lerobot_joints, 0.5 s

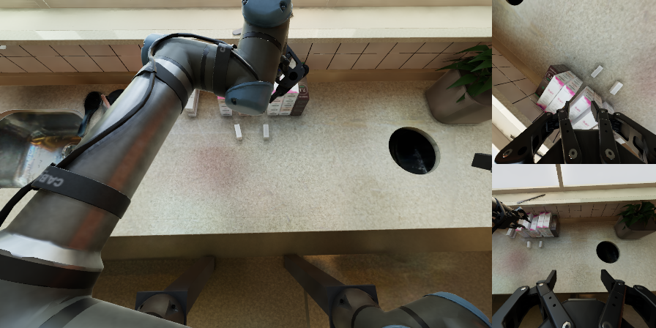R joints -74 -53 -110 -77 83 15, 374 -370 439, 52 1 -86, -1 -100 -2, 88. L joints -106 -118 -76 -58 86 -236, 686 -49 228, 25 -16 -96, -60 75 -28, 48. Camera 289 40 728, 28 -2 -96, -2 -100 1
{"right_j1.pos": -73.6, "right_j2.pos": -53.5, "right_j3.pos": -110.4, "right_j4.pos": -77.0, "right_j5.pos": 83.3, "right_j6.pos": 15.1, "right_grip.pos": 100, "left_j1.pos": -105.5, "left_j2.pos": -118.1, "left_j3.pos": -76.0, "left_j4.pos": -57.9, "left_j5.pos": 85.6, "left_j6.pos": -236.0, "left_grip.pos": 54}

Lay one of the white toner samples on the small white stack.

{"right_j1.pos": -73.6, "right_j2.pos": -53.5, "right_j3.pos": -110.4, "right_j4.pos": -77.0, "right_j5.pos": 83.3, "right_j6.pos": 15.1, "right_grip.pos": 100, "left_j1.pos": -106.7, "left_j2.pos": -116.4, "left_j3.pos": -78.7, "left_j4.pos": -56.8, "left_j5.pos": 87.3, "left_j6.pos": -231.7, "left_grip.pos": 54}
